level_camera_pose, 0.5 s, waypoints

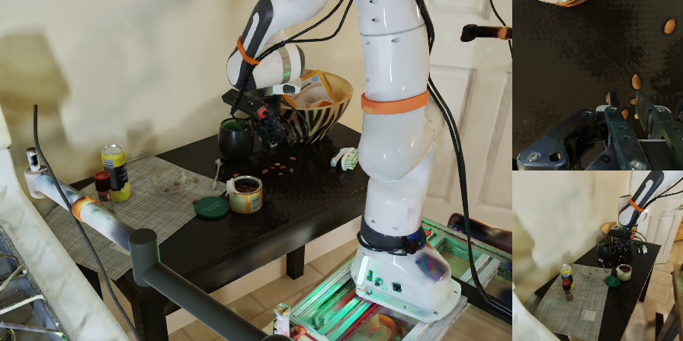R 30 752 1359, 3 100 -1, -61 3 79, 23. Camera 845, 0 52 86, 100 0 0
R508688590503600499439503579023

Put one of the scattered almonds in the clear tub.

R516704593501600499440501580024
